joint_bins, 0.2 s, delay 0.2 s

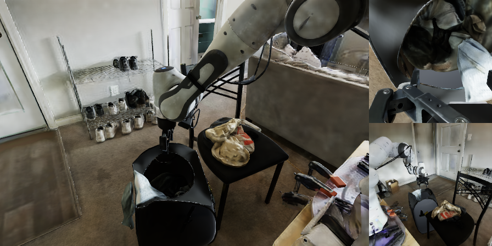R joints 25 60 1 -82 -2 142 -16, 637 299 -89, 1 -1 -100, -69 73 -1, 88. Camera 73 643 470, 66 -51 -55, -60 -80 1

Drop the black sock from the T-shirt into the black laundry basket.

128 128 128 127 128 128 128 254
